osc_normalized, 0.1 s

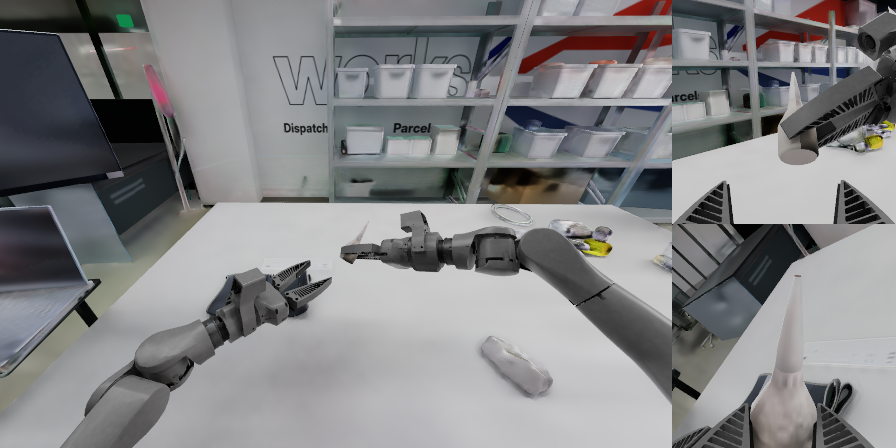R 420 -16 235, 50 77 -39, 46 -62 -64, 43. L 356 76 217, 70 -71 -5, -72 -70 -5, 73. Base. Camera -119 25 639, 86 0 -50, 0 -100 0

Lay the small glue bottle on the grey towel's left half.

[0.010, 0.019, -0.001, 0.000, -0.001, 0.010, 0.38, 0.000, -0.005, 0.002, -0.017, 0.002, -0.014, -0.25, 0.000, 0.000, 0.000]
